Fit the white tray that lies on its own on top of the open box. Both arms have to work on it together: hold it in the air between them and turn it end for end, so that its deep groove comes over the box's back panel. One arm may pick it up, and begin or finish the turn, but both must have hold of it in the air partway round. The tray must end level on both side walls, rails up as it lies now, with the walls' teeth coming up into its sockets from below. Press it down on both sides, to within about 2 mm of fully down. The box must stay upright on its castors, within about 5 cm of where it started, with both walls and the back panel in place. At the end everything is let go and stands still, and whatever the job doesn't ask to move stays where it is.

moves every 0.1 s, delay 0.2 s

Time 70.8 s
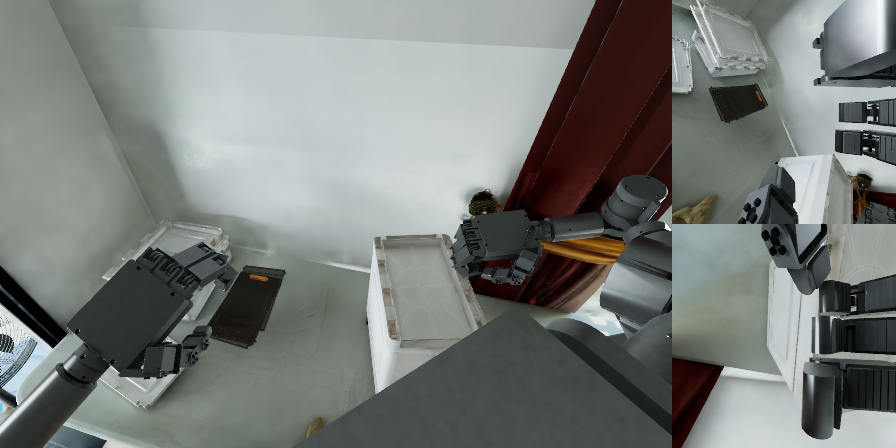C541 R579643369498600497585500448000e632610307 L448609325522589540515457589060e407630208 E470541

R503501500500501500500
R502501500
R502501501
R502501500501501500500
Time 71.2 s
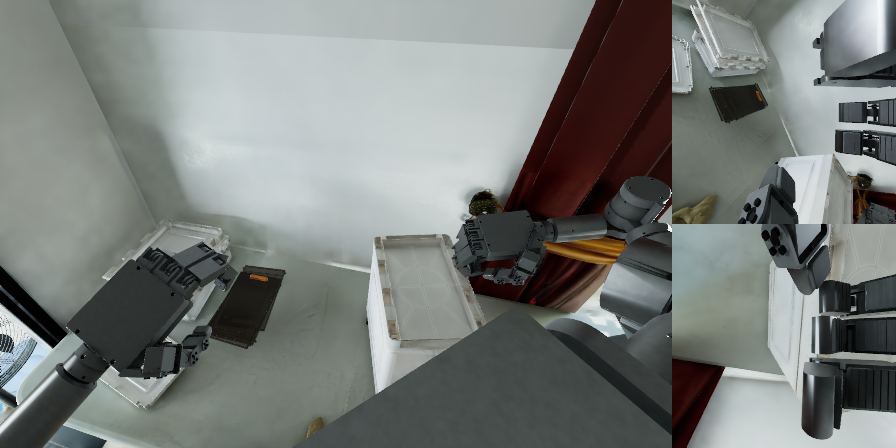C541 R580643369498600497585500447000e633610307 L448609325522589540515457589060e407630208 E470541

hold
hold
hold
hold
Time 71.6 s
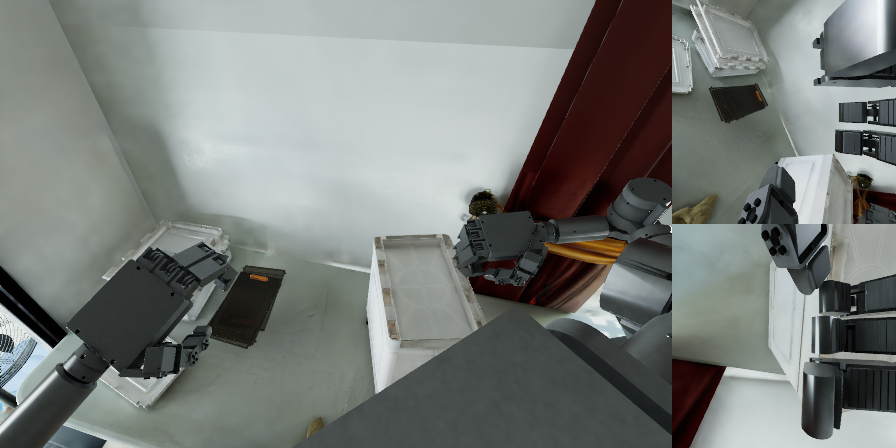C541 R581643369498600498584501446000e632611306 L448609325522589540515457589060e407630208 E470541

R499502502
R497504503
R496504503
R496504503
R498503502
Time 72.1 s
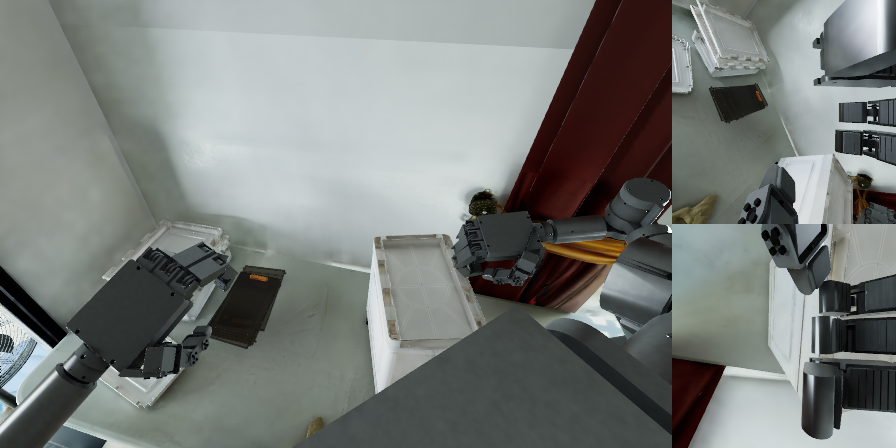C541 R580644370498600498584501446000e632611306 L448609325522589540515457589060e407630208 E470541

R499503500
R500504500
R500504500
R500504500
